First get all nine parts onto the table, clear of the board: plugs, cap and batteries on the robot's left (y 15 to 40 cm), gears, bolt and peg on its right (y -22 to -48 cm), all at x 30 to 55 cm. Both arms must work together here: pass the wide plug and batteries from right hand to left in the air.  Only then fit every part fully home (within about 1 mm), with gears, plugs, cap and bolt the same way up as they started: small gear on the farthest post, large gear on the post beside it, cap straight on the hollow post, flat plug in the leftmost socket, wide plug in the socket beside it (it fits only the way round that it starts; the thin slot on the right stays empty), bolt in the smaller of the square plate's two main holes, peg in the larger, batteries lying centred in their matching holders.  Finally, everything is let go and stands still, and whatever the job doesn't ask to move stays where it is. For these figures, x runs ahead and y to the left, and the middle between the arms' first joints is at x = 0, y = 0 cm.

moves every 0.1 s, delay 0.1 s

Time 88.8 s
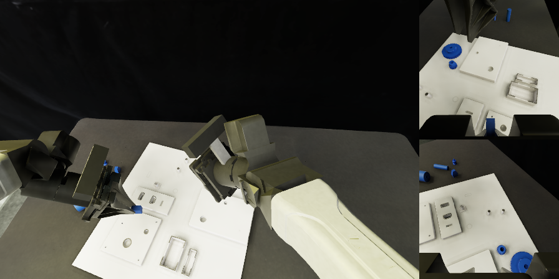C551 R496617311448569551568498573037 L452619294580560505506500400009

R502510509488518493500 L461495492500492499491
R502511508488518493500 L460496491499492499491
R502511506487518493500 L460496491499492499491
R502511506487518493500 L462496491499492499491
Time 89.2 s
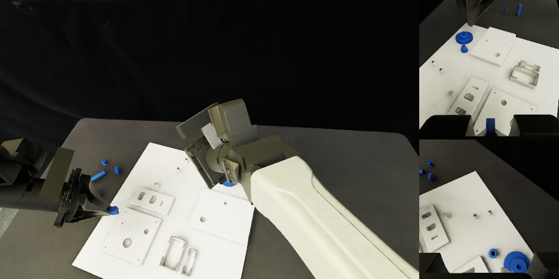C551 R496617317460574553579499561037 L438619293579559514517500401009

R502513505487517494500 L461498492499492499491
R502517503486517494500 L460501493499492499491
R503519501487515494500 L463502494499493500491
R502530498488513495500 L464511496499494500491
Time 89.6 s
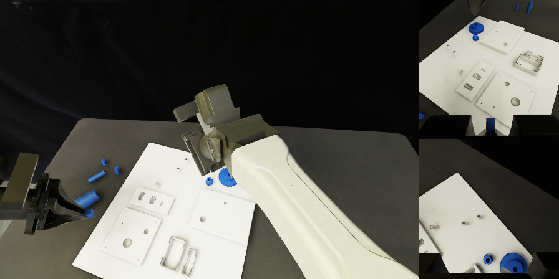C551 R495618323471579554588499548037 L424619291578559523528501404009

R502540495488511496500 L464519497499494500491
R502540494490509496500 L469521498499495500491
R500539496492506497500 L474526498499496500491
R499533496495504498500 L482529498
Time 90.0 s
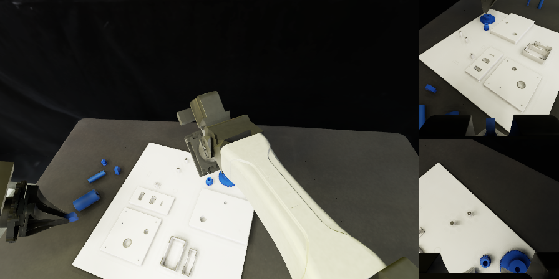C551 R497629323479585549592500539037 L414623291576558529535501406009

R497528497497502500500 L486531498498499501491
R497526497 L489528498
R496522498 L491524499
R496518499 L493521499
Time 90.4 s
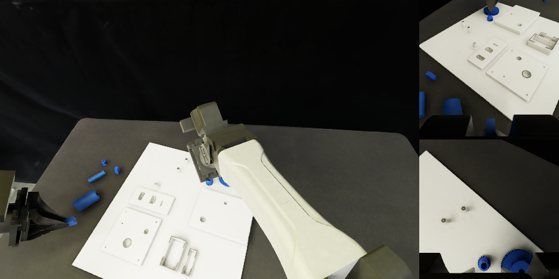C551 R497634322481586547593500538037 L411630291576558530536501407009

R496516499 L494520498499499501491
R496517498 L495520497
R497517496 L495518497
R497516496 L495516498
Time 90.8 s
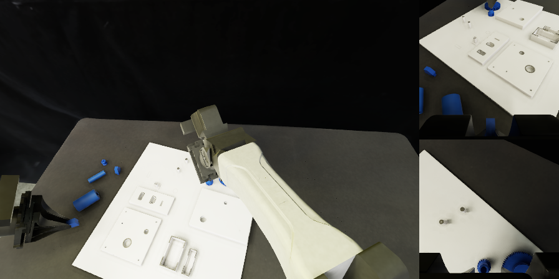C551 R497636323480585549593500538037 L411634291575558531537502407009

R497516496 L496516498
R497515496 L496517497
R497514496 L497515496497500500491
R497513495 L497512496497500500491
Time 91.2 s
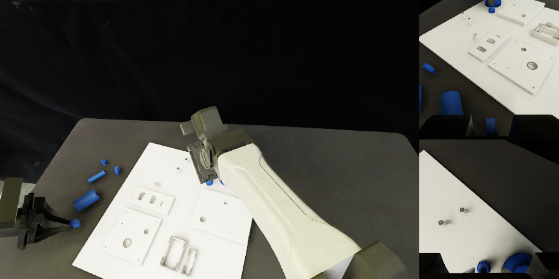C551 R496636324480585549593500538037 L411636291575558531537502407009

R498514495 L497509496497500500491
R498514495497500499500 L497508496497500500491
R498513495497500499500 L497508496497500500491
R498509496 L497507496
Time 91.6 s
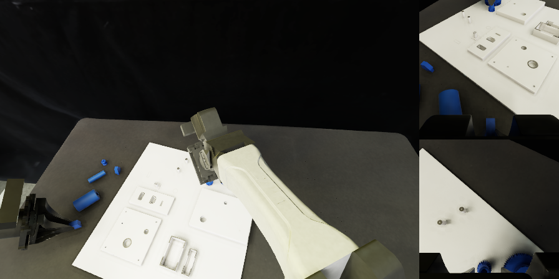C551 R496639323480586548593500538037 L410638291575558530537501407009

R499504497 L498504498
hold
R501498500
R501497501
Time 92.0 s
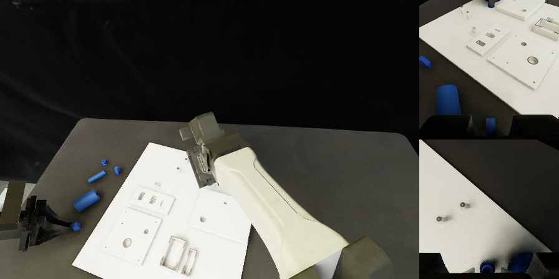C551 R496640322481586546593500538037 L410639290575559530537500407009

R501497501
R501497501
R501497501
R501497501
R501497501
R500497501
R500497501
R500497501
R500497501
R499497500
R499497500
R500497501
R500497501
R500497501
R499497500
R500497501
R500497501501500500464
R500498501501500500464
R500498501501500500478 L500500500
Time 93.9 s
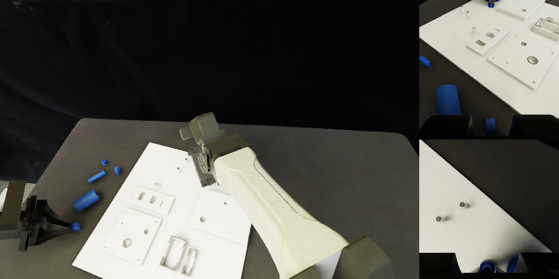C551 R496640322481586547593500538013 L410639290575559530537500407009

R500498500500500500488
R500498500500500500488
R499497500500500500488
R500493500
R500489500
R502481500 L500500500500500500517
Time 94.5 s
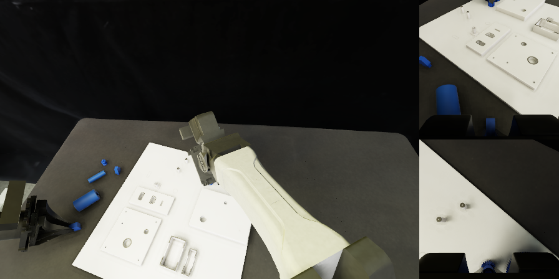C551 R496639322481586547593500538013 L410639290575559530537500407009

R504475499 L500500500500500500517
R511473496500502500490 L500500500500500500516
R517473493499504500490
R532479488499507500490 L500498500
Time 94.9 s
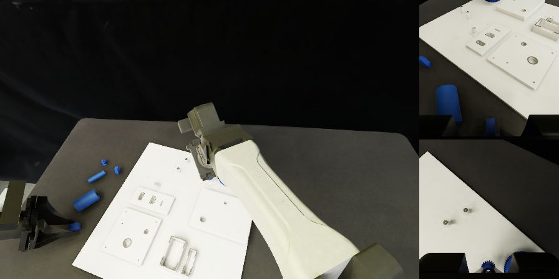C551 R496632322481586548593500537013 L410639290575559530537500407026

R543485486498509500490 L500497500
R538493487498508499490 L500496500
R537498491499509500490 L500489500
R536502490500509500490 L500482500
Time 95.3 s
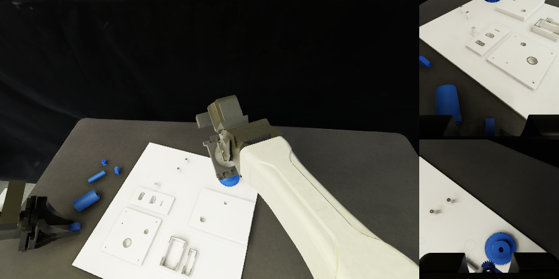C551 R509627319486586549596500529013 L410639290575559529537500407026

R536504487500509500490 L500478500
R539500489501510501490 L501472501
R542497494503511501490 L502466501
R541496495503510501490 L502463502
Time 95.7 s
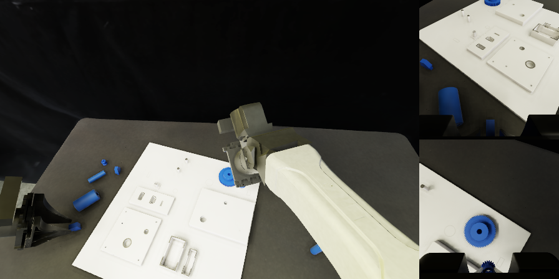C551 R521629314490588547598500520013 L410634291576559529537498407026

R541498493503510501490 L502468508501498504500
R541499491503510501490 L503475513500496505500
R539501490502509501490 L504482516499496506500
R540500490502510501490 L503486527498493509500
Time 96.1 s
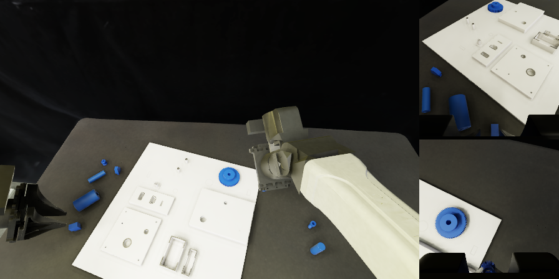C551 R535628310496587549600500510013 L411628293574561529538497408026

R541500491502509501490 L500488537498490512500
R538501490502508501490 L499489542499489513500
R536502491501508501490 L498491546498487513500
R533504491501507501490 L497494547496485513500
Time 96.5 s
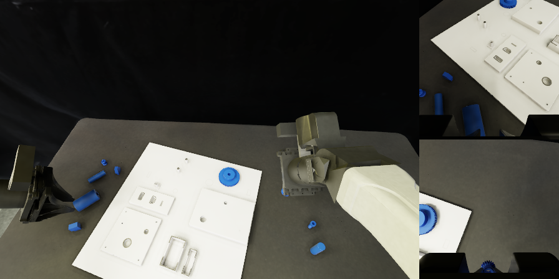C551 R548628307501587549600500498013 L413626304565569531544499410026

R530506491501506501490 L496498547494485513500
R527511490501505501490 L497506546492485513500
R523514492501504500490 L497511540492485511500
R518515495 L497512533492486510500
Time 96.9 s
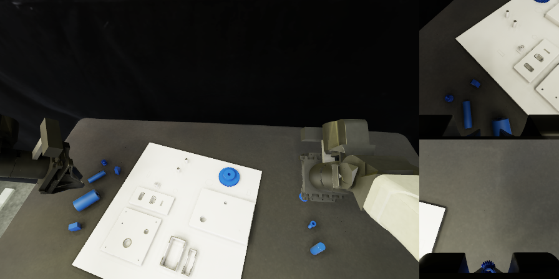C551 R558630304506587549599499490013 L413626319552578534553501415026

R511511498502501500490 L496509520494489507500
R507512500 L495509516496491506500
R504513501 L496509512497493505500
R504515500 L497510513497494504500
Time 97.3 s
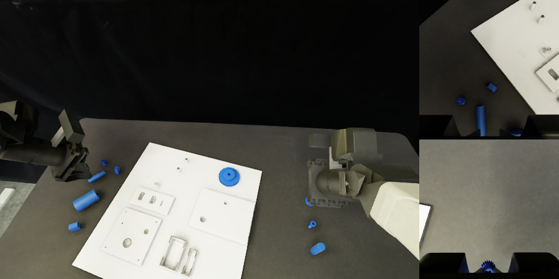C551 R561633303507587549599499488013 L412630325544584533560500420026

R504515499 L500510513498495503500
R504514499 L501507510499496502500
R502514499 L501506507500497502500
R501515499 L500505507
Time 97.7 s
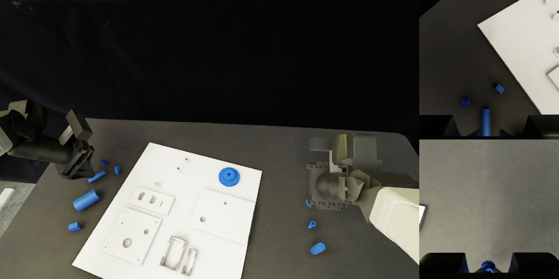C551 R562635304507586551599499487013 L412633327541586532563499422026

R500517499 L500506507
R500518498 L501508506
R500518497 L501508505
R500518497 L502507503
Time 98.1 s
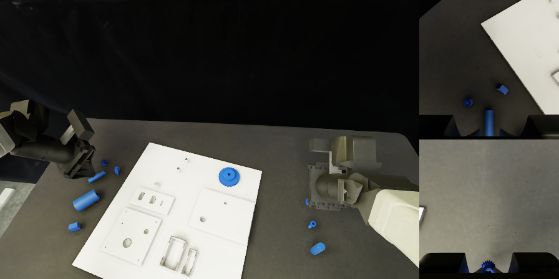C551 R562636304508585552599499487013 L412634328540586533563501423026

R500517496 L502506502
R500517496497499501490 L502506501
R500517495497499501490 L503506501
R500517495497499501490 L503506500
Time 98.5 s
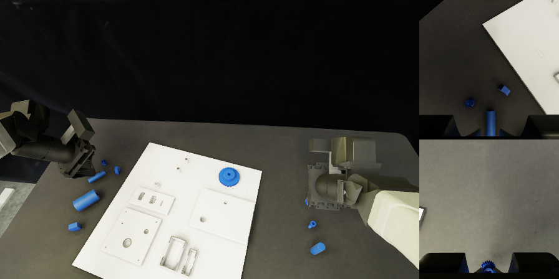C551 R562636305508585553599499487013 L412634329539585534563501423026

R500517495497499502490 L503506500
R500515495497499502490 L502505499
R500511497 L500503498
R499504499 L500502499
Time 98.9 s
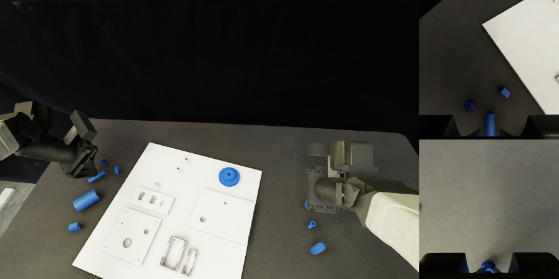C551 R563641303507586550599500488013 L413635329539586534564501423026

R498500501 L500500499
R499498502
hold
hold
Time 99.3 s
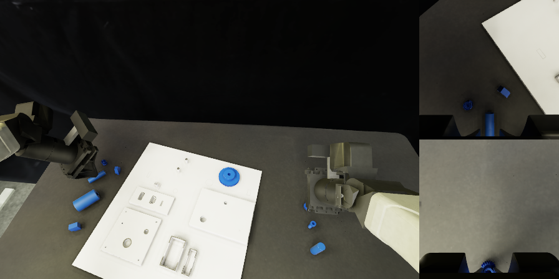C551 R562641303506586550599500488013 L413635329539586533564501423026

hold
R500500500
R500501500
R500502500
R500503500
R500503500
R500503499
R499503498
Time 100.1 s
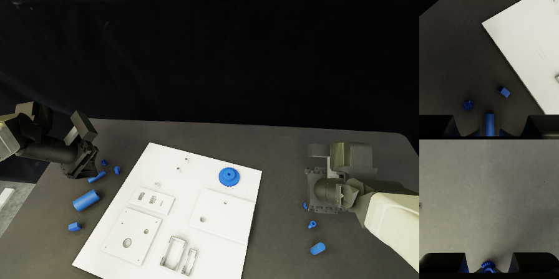C551 R562641304506586551599500488013 L413635329539586533564501423026

R499503498
R500503498499501499517
R500502499499501499517
R500502499499501500517
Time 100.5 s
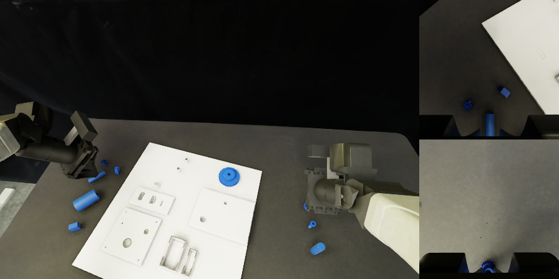C551 R562641303506586551599500488031 L413635329539586533564501423026

hold
hold
hold
hold
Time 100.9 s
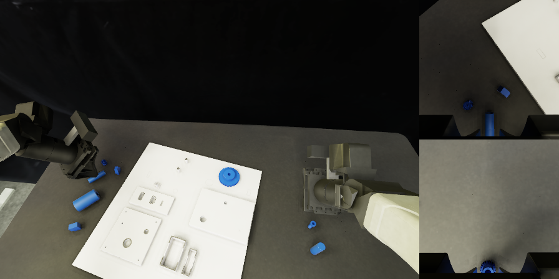C551 R562642303506586550599501488030 L413635329539586533564501423026

hold
R500498500
R500496500
R500487500
R500478500
R498467502501499500500
R497457505
R488460508503497499500
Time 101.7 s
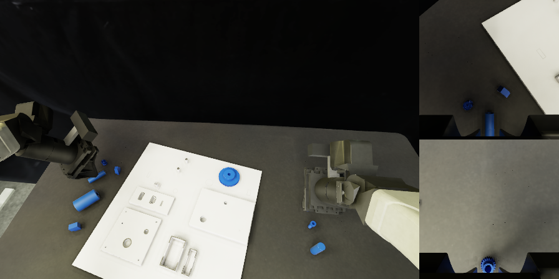C551 R562639303505588548599501488030 L413635329539586533564501423026

R479463511503495499500
R467471514503493499523
R460478517502492500523
R462485516501492500513
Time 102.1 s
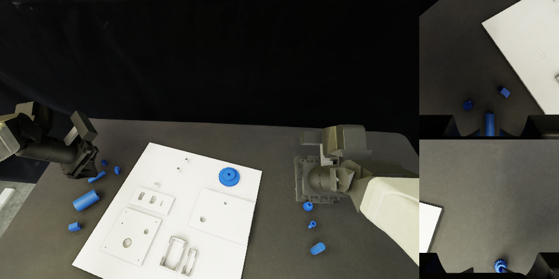C551 R553631307502586551600501495056 L413635329539586533564501423026

R463493516499492499500
R464498515498493499500
R463498516498492499500
R461495517499492499500
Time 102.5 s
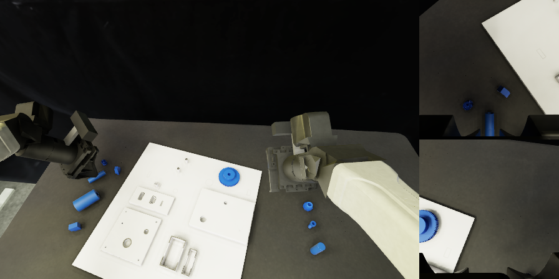C551 R540631313497587550600501505053 L413635329539586533564501423026

R461493517499491499500
R461493517499491499500
R461494516499491499500
R461496515498491499500
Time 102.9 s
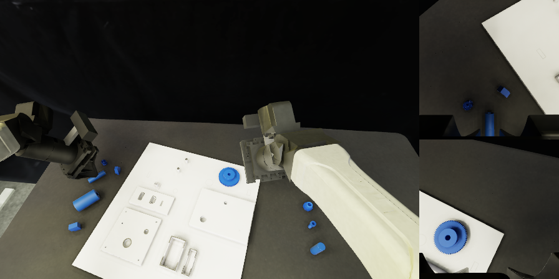C551 R526630320492586550599501516053 L413635329539586533564501423026

R464497512498492499500
R466499511498492499500
R471500507498493499500
R480500504498494499500
